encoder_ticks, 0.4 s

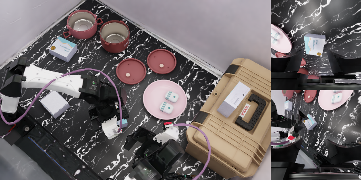R joints -8 55 50 -48 -42 -1, 223 -221 186, 53 59 -61, 32 -80 -50, 92. L joints -54 115 95 -54 11 66, 257 -43 87, 2 -34 -94, -86 48 -19, 91. Camera -17 -356 1131, 37 27 -89, 63 -77 3
1956,2670,2614,1503,1571,2036,92,1436,3353,3129,1429,2170,2800,91

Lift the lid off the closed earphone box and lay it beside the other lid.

2012,2634,2611,1506,1592,1707,92,1457,3349,3083,1456,2189,2846,92
